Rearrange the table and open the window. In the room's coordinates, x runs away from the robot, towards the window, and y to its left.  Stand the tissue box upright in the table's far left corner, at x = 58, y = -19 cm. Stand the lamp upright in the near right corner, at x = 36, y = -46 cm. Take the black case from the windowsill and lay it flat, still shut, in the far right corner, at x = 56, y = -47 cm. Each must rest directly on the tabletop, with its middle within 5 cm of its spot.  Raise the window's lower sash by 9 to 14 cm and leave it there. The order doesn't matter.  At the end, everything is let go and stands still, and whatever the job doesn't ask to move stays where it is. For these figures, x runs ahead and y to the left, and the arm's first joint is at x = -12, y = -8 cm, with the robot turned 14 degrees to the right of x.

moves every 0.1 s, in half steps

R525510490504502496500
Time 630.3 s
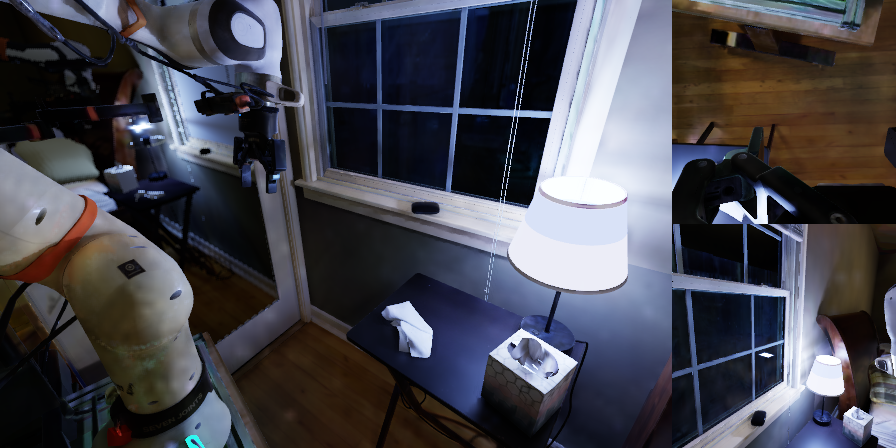C528 R454562408488596477427507568088e405479320

R552522478508502493500
R578532466509504489500
R571528464509502491500
R573530460511502489492
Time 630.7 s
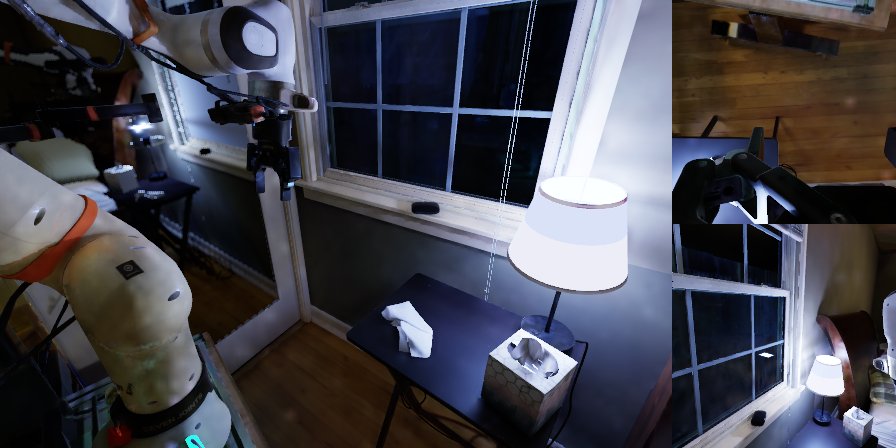C528 R462566405489597480428506570087e405479320

R577528458511502487492
R585532453513502485494
R569524459511502487500
R571526458511502487500
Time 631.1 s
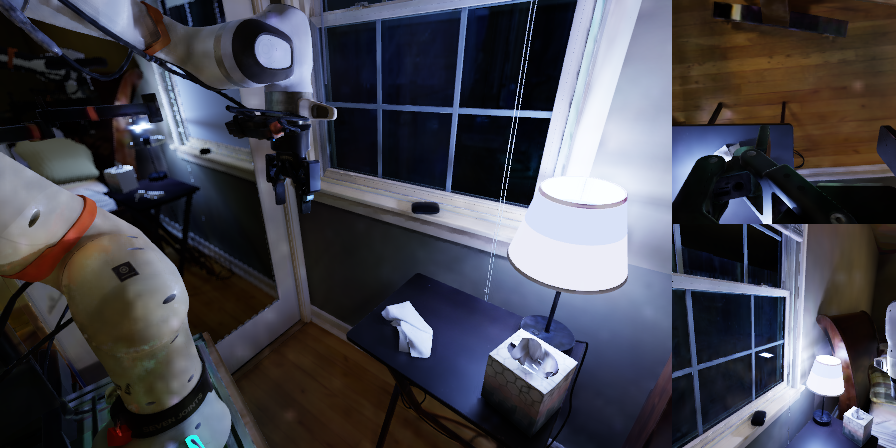C528 R472570401493599485430506571080e404479319

R575526458511502485500
R585530453513502483500
R569524459509500485500
R569526457509500487492
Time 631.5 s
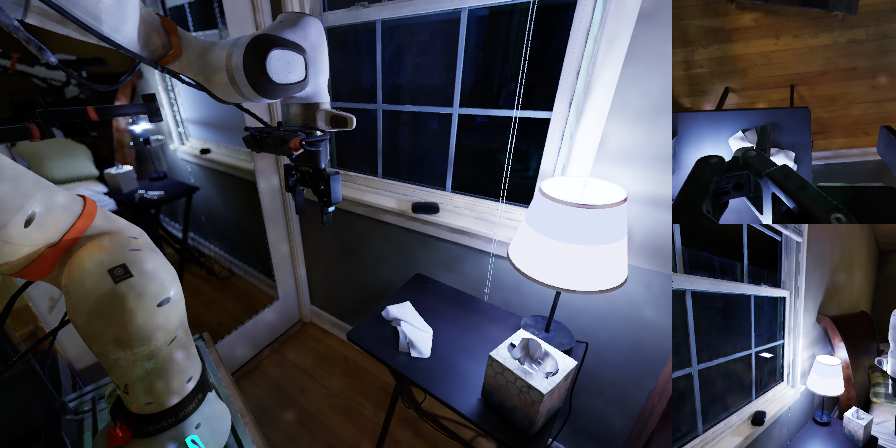C528 R483575397498599490432506573079e404479319

R573526456511500485492
R583530454511502485494
R569524459509502487500
R569526459509502487500
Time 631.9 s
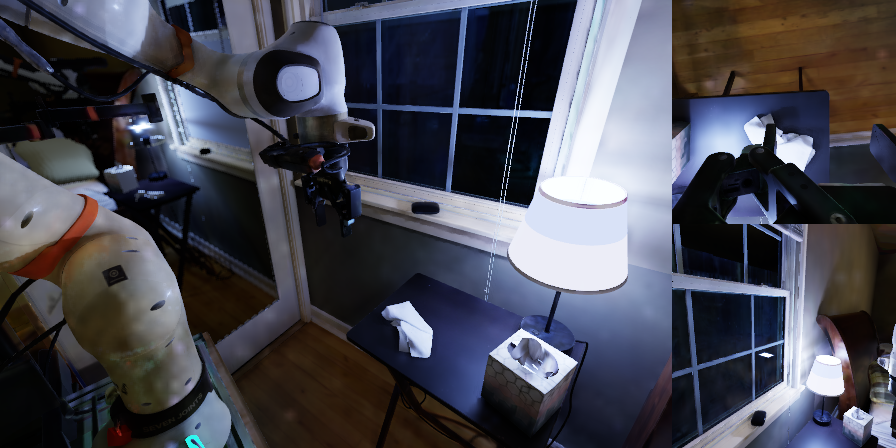C528 R492578392502600495433505574072e404479319

R575530460509500487500
R585534457509502487500
R571530462507500489500
R573532462507502489492
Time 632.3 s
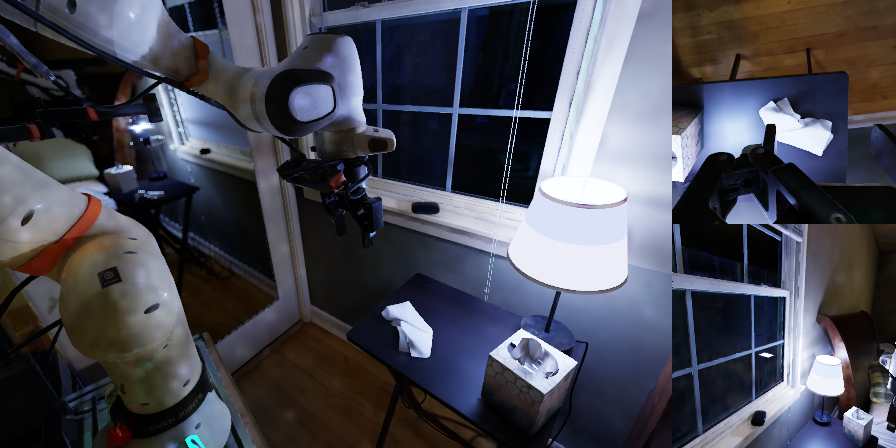C528 R503582387508600501435504576071e406478321

R577534462507500487492
R587536457509502487494
R569530461505500490500
R571532460505502490500
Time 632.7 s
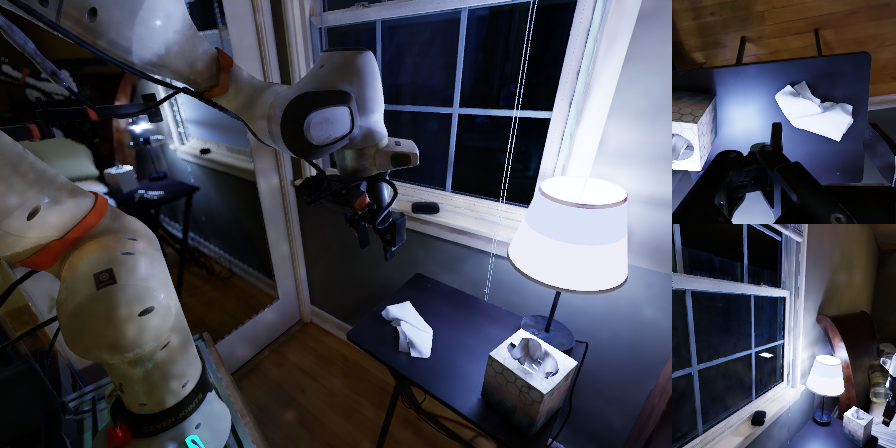C528 R514587383513599506437504577064e411477323

R577532460507502489500
R585536457509502487500
R569532463505500490500
R571534462505500490492
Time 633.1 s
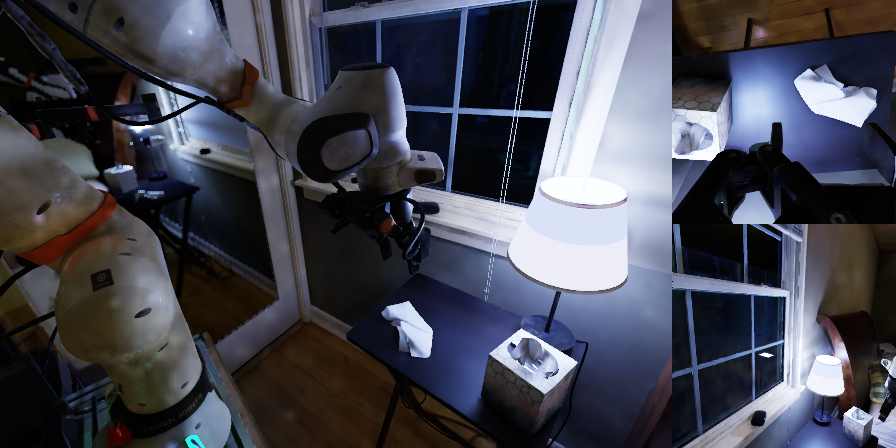C528 R523591379517598510438503578064e416476325

R575534464507502489492
R585534459509502489494
R572528466509502491500
R576528468509502491500
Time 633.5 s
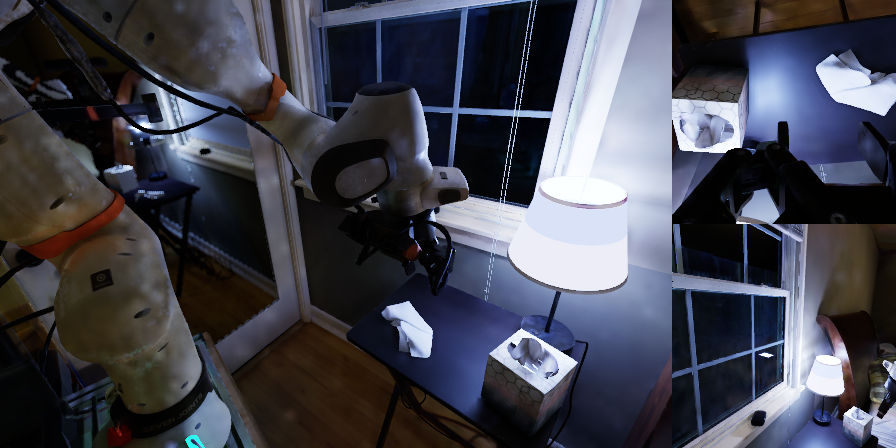C528 R534596373523596514439503580056e425475328

R580530472509502489500
R590534471511502489500
R575528478507502491500
R579534480507502491491
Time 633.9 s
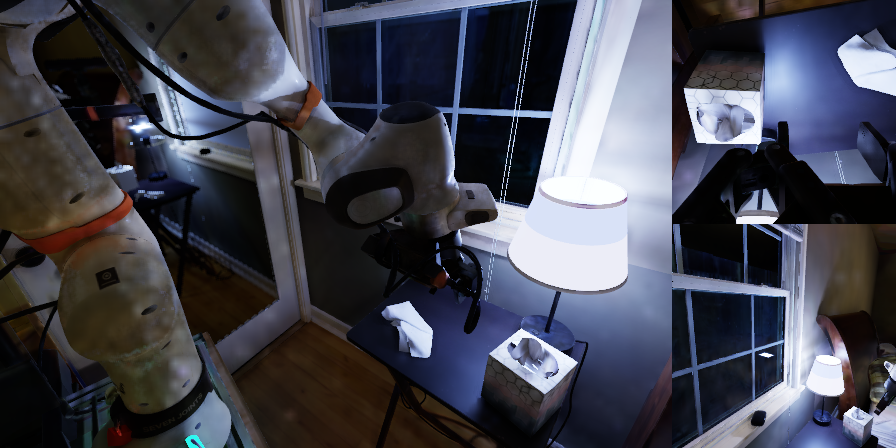C528 R544600368527594518441501581054e434475332

R583538484509502487491
R591544481511502485494
R577538480507502487500
R577548484501500492500
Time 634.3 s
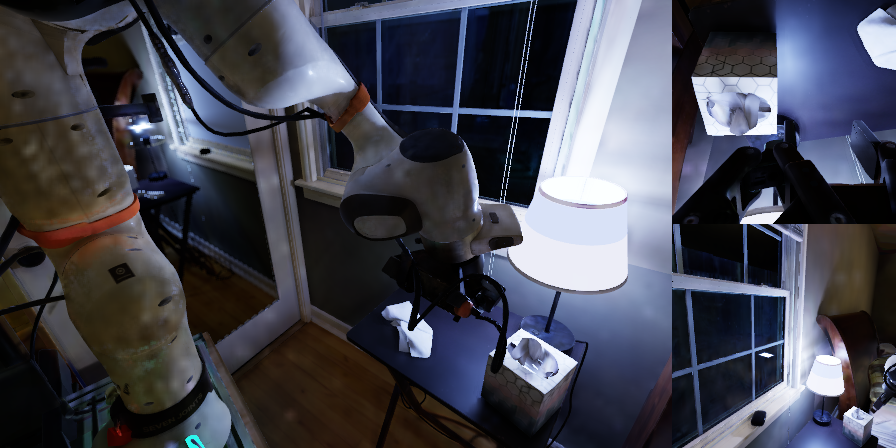C528 R552605367532592524443498582046e443476337

R580554492498500494500
R586562497498500494500
R572554500
R565564511
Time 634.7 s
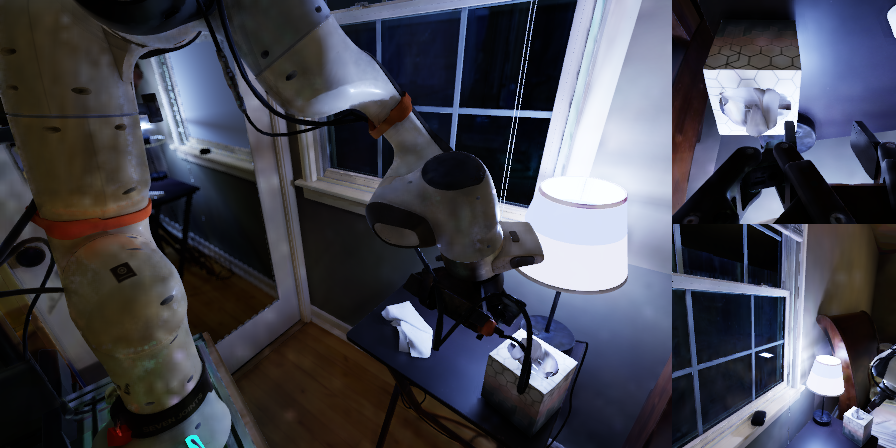C528 R562613366535591524444500583046e455481348

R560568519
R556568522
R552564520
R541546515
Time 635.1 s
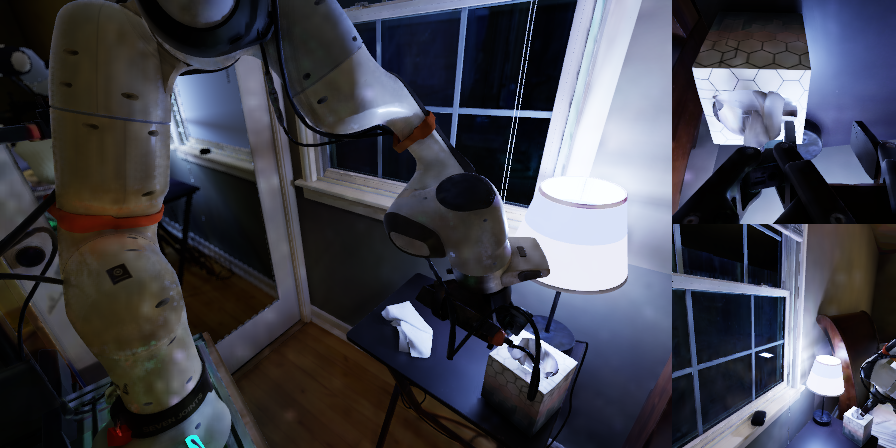C528 R567621368535591523444501583046e463486355

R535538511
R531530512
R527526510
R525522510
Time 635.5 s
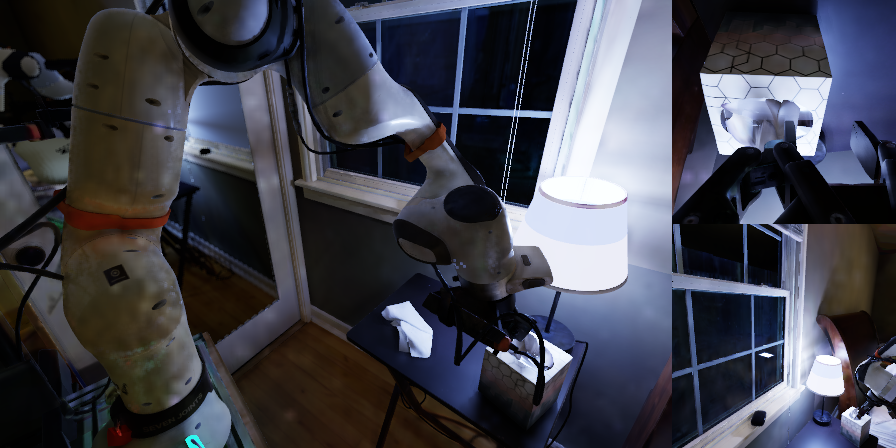C528 R571627370535591522444501583046e468491359

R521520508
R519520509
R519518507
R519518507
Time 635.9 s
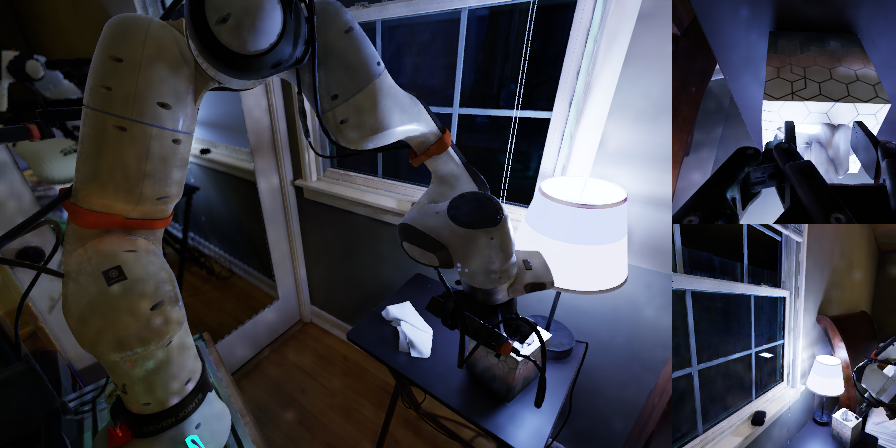C528 R573630371534591522443501582046e471493361

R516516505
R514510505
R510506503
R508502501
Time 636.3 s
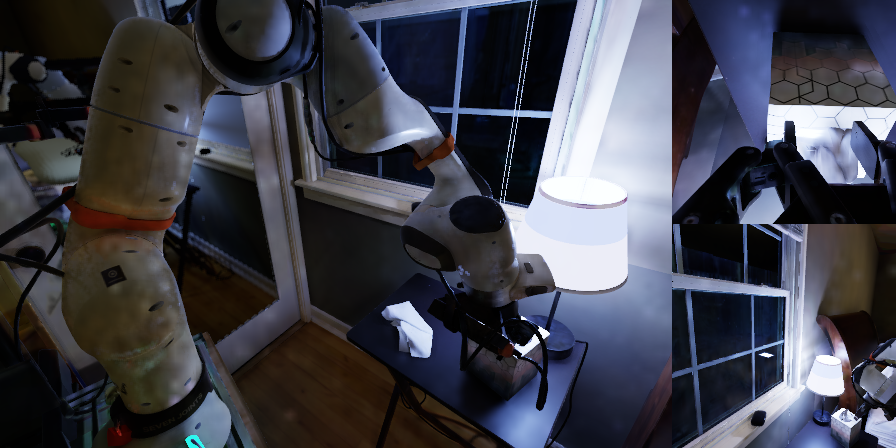C528 R574632372534591522443502582046e472494361

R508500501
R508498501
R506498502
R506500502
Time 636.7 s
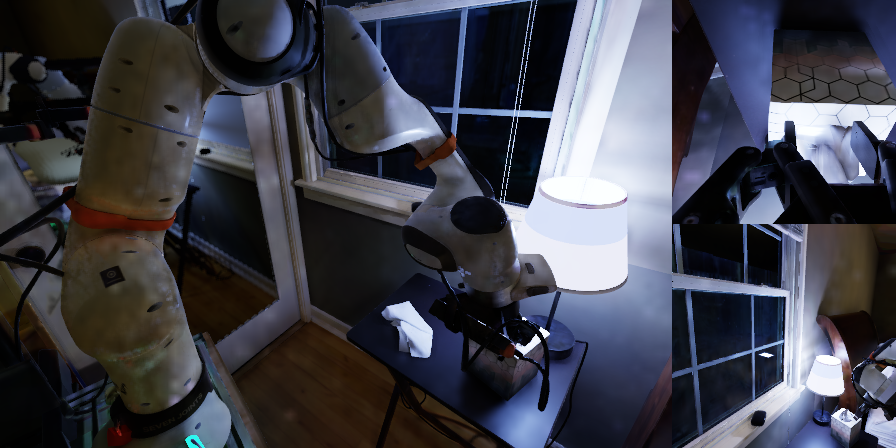C528 R574632372535591523443501582046e473495361

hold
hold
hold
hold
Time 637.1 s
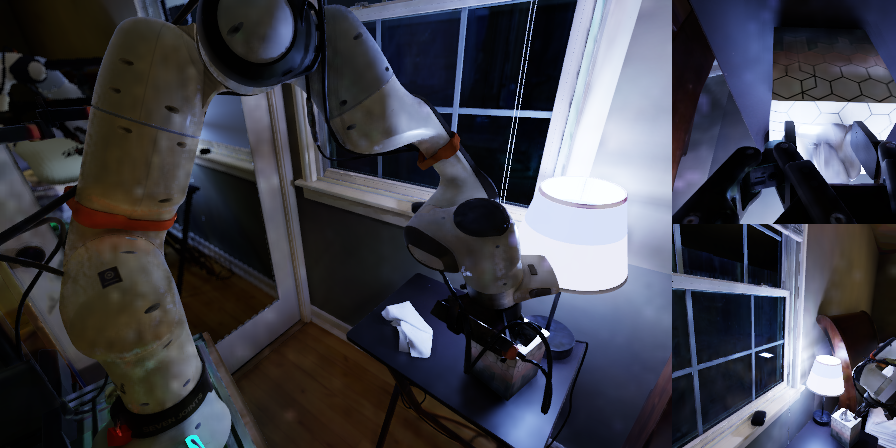C528 R575632372535591524443500582046e473495361

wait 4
R494494529
R490490557500502500500
R490490559
R490488573498506500500
R490486577496508500500
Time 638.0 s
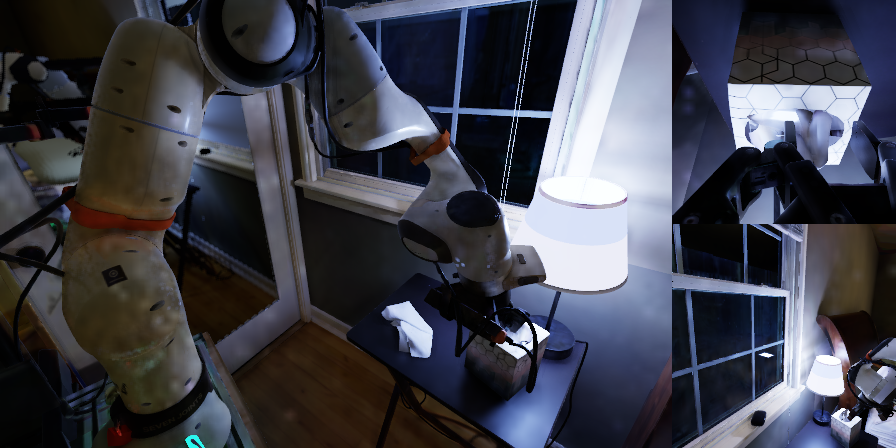C528 R573631382534590526443498582046e472495363

R492488559494508498500
R502508546494506498500
R512530531494506496500
R523550516494504496500
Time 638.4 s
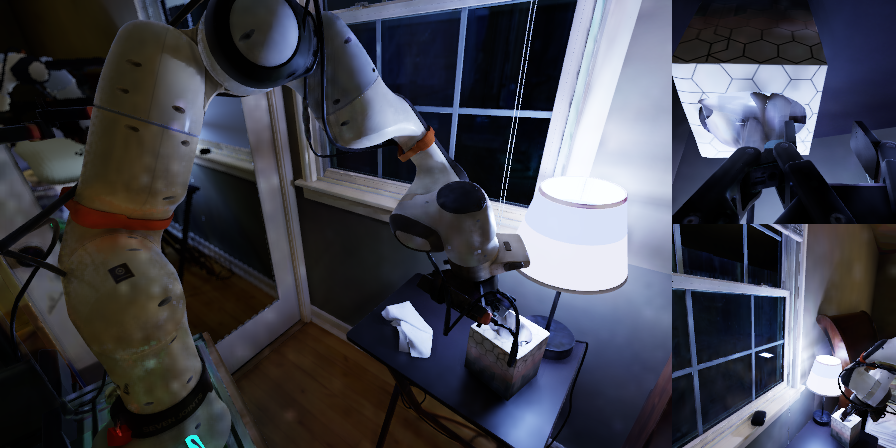C528 R572632391534590526443497582046e471496366

R533564512494506496500
R537570507494504496500
R541572507494504496500
R536558503494504496500
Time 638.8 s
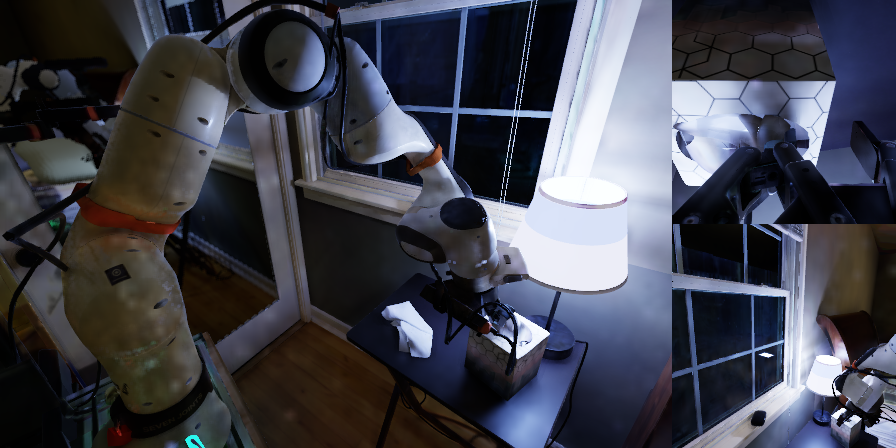C528 R575641393533591525444497583046e477503370

R532544502494502494500
R524524500496502494500
R518508497496502494500
R514498495496502494460
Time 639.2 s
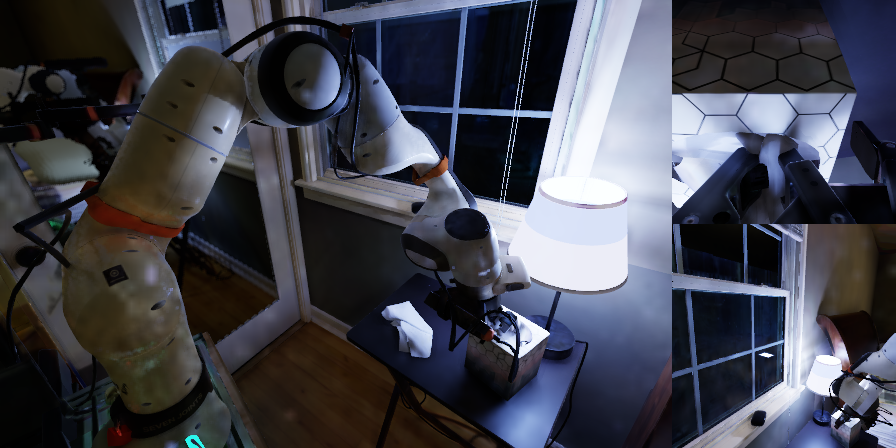C528 R578646394533591525444498583045e480508372

R510494493496502494460
R508496493496502496460
R506496494496502496466
R504498494496502496476
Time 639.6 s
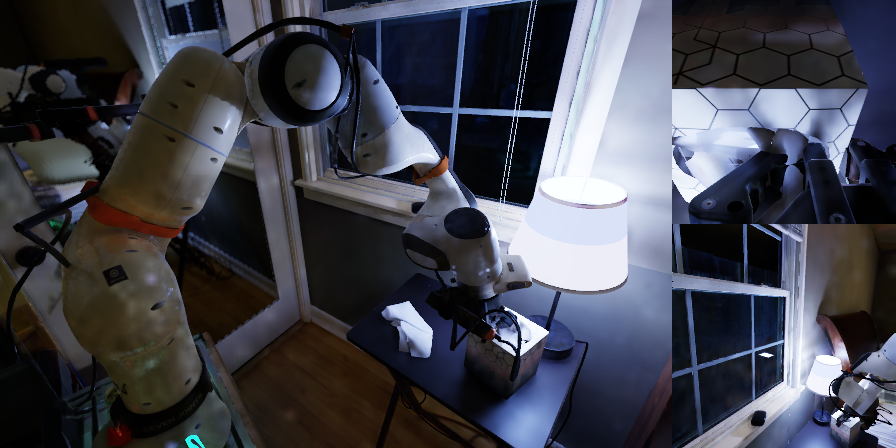C528 R578646394534591524445499583015e480508372

R502498496498502498485
R500500498498500500486
R500500498500500500486
R500500498500500500486
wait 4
R496474498
R490446501
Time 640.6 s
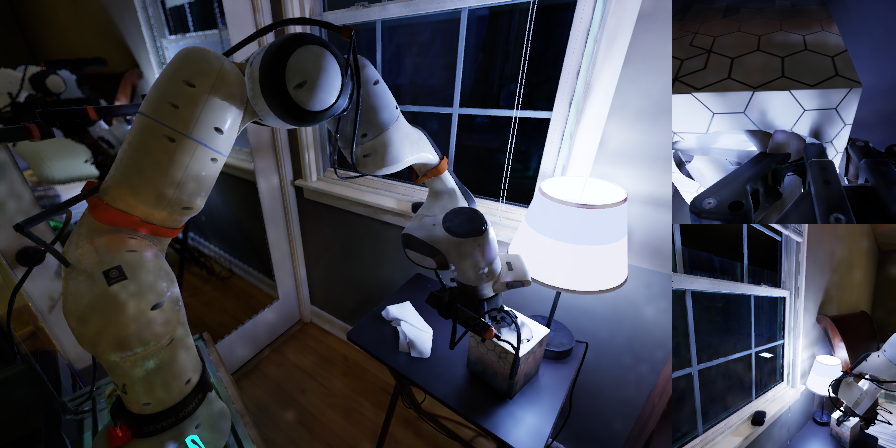C528 R579645394535591523445500584014e480507371

R480422504
R467402509
R461418509
R459442509
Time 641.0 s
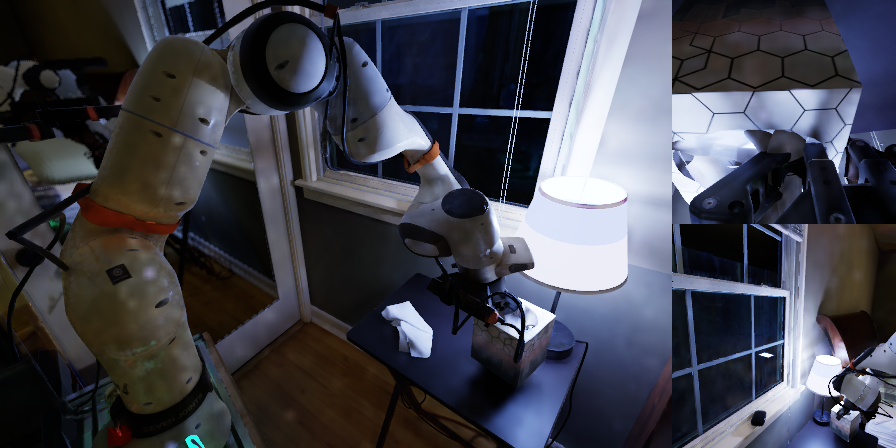C528 R579636394537590523445502583014e476503370

R462468505
R470484500
R476490498
R478488500
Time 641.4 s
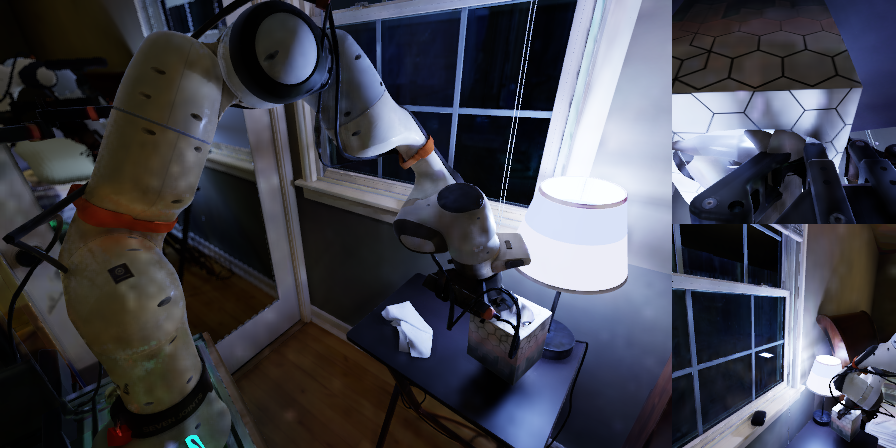C528 R577634394537590522445502584014e474500370

R480488506
R485488507
R490490507
R496496502
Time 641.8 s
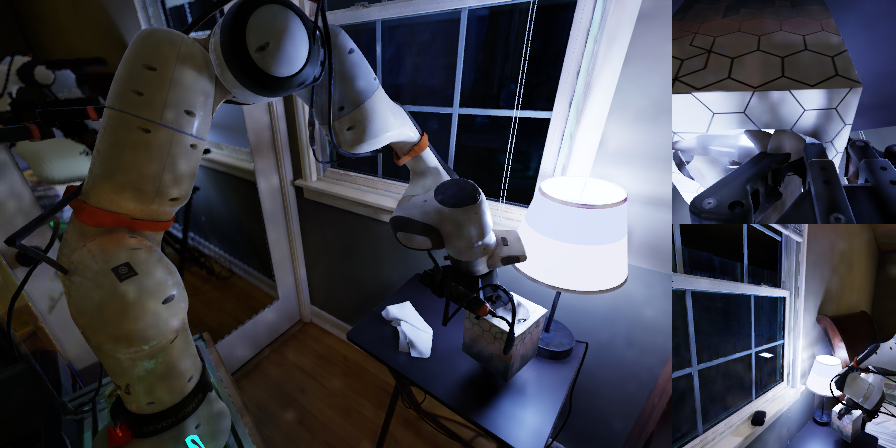C528 R575632395535591523445500584014e472499370

hold
R504502498
R504504500
R504504500
R504504500
R504504500
R504504500
R504504500
R504504500
R494504529500498500490
R484504557500494500490
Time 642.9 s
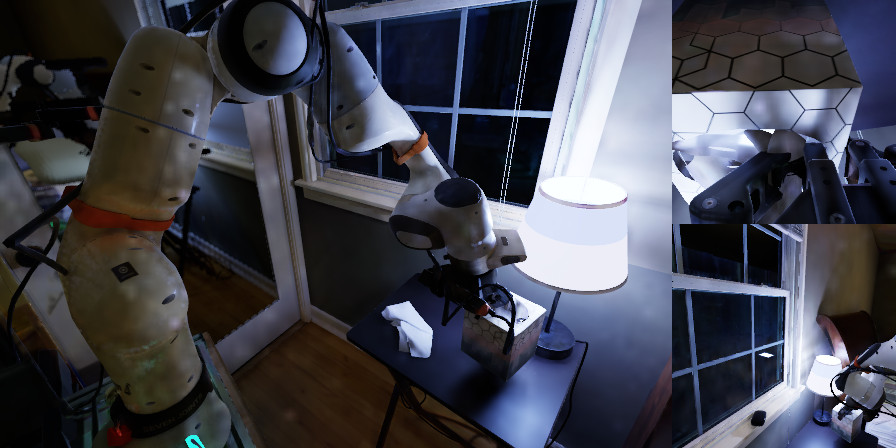C528 R574632395535591523444500583014e471498370

R476502584500492500490
R482502574
R480500578500496498490
R482502578498496498490
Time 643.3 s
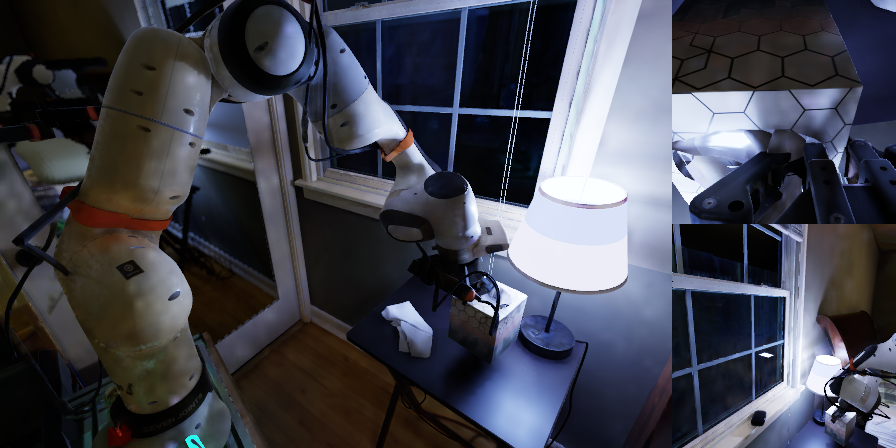C528 R570632405533591526441498581014e469498372

R481502586498494496490
R489502567
R489504571498496496490
R490504573498498494490
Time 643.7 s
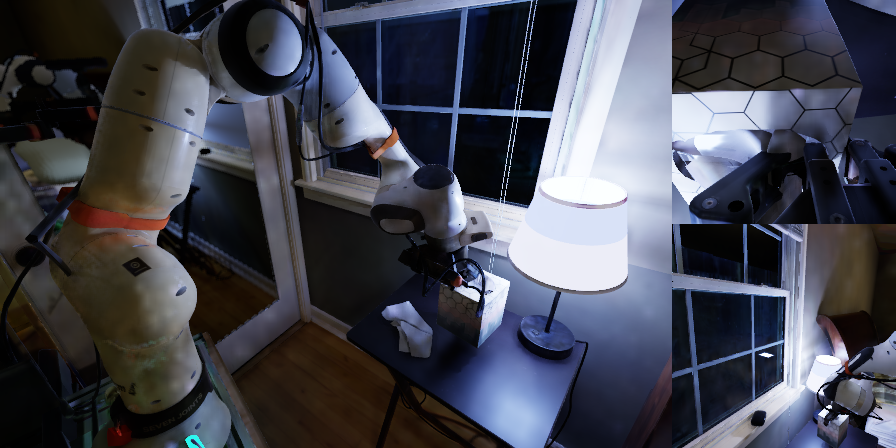C528 R565632418531591528437498578014e467499375

R486504583498496494490
R491504567498498494490
R491506571498498494490
R492504575498498494490
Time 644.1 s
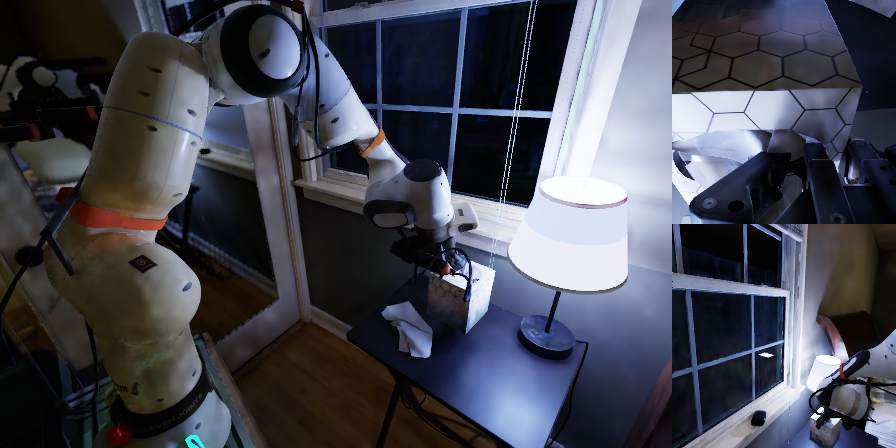C528 R562632427529591529435497576014e465500378

R488504585498496494490
R495504567498498494490
R491504571498496494490
R492504573498496494490
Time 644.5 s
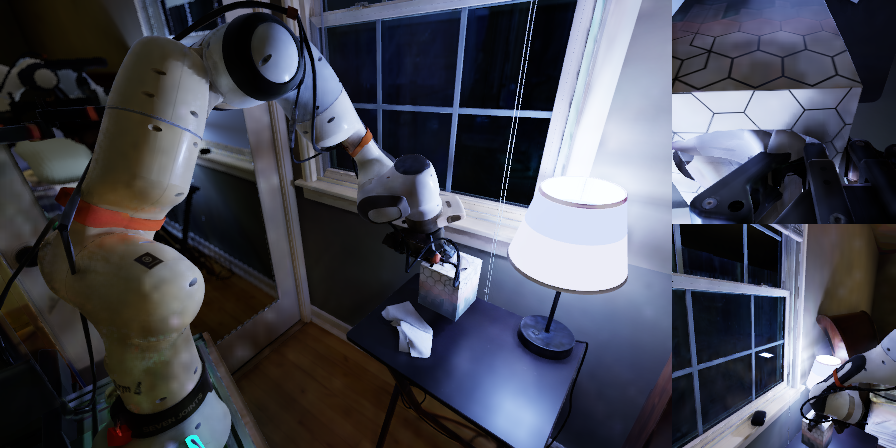C528 R558632439528591530432498573014e462502383

R488504585498496494490
R493504569498498494490
R490510573498496496490
R488514577498494496490
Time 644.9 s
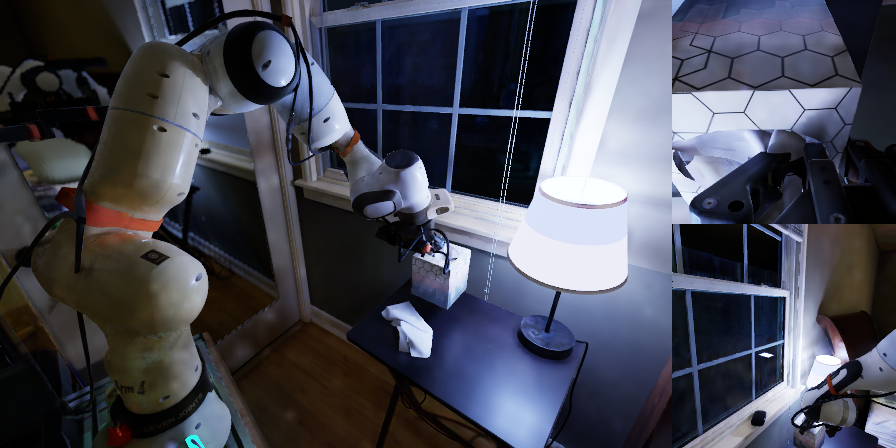C528 R554632450529591530429499571014e460504387

R486514583498494496490
R491514571498494498490
R496528552
R503540536
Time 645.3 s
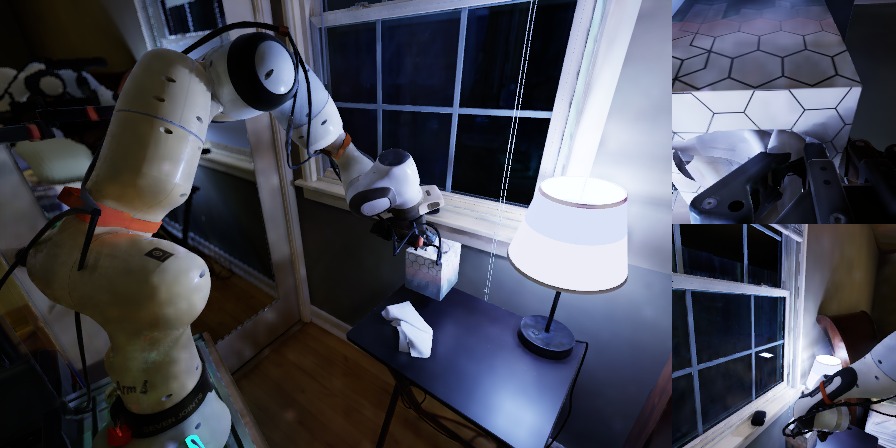C528 R551633458528591531427499568014e458507390

R506546524
R506546524
R504536524
R506530522
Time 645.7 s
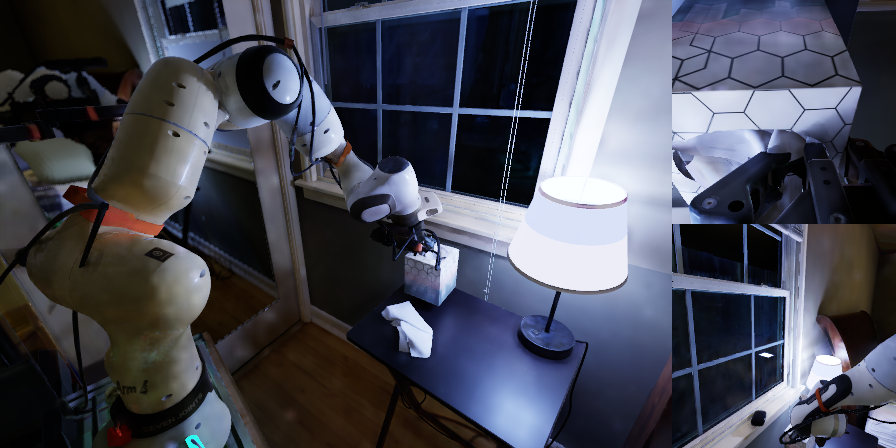C528 R551640460527592529426500567014e460511393

R509524517
R511522515504504496490
R511522513504504496490
R511524513504504496490
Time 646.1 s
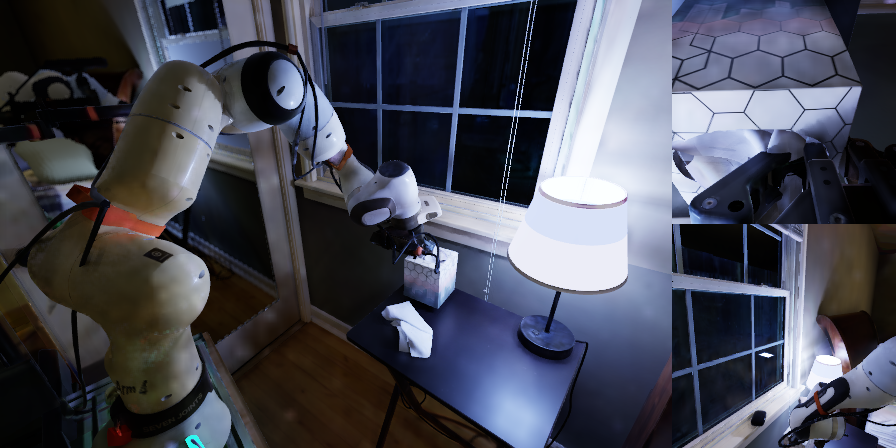C528 R551643460527592529426500567014e461513394

R511522513506504496490
R511516513506504496490
R511510513506504496490
R511506511504502494490
